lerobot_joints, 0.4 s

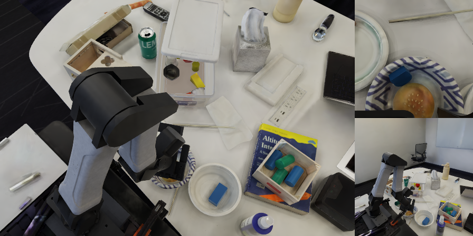R joints -9 121 18 41 -5 -33, 239 -45 44, 48 2 -88, 39 -90 19, 73. Camera 77 -204 836, 35 29 -89, 65 -76 1
{"j1.pos": -8.7, "j2.pos": 120.7, "j3.pos": 18.1, "j4.pos": 40.5, "j5.pos": -5.3, "j6.pos": -33.3, "grip.pos": 98}

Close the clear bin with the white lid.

{"j1.pos": -10.9, "j2.pos": 98.4, "j3.pos": 19.8, "j4.pos": 17.5, "j5.pos": -8.7, "j6.pos": -29.9, "grip.pos": 100}
